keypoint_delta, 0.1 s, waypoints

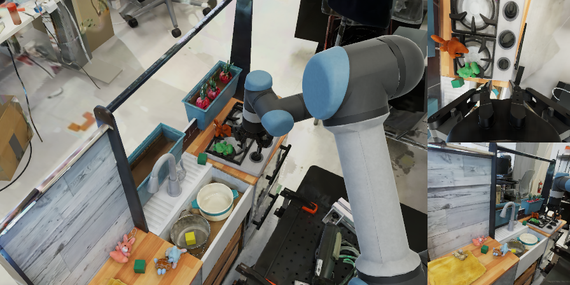R 125 1050 881, 0 100 -1, 95 0 -31, 40. Camera 1269, 0 76 65, 100 0 0

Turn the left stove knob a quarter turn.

R518509522495499498506499501
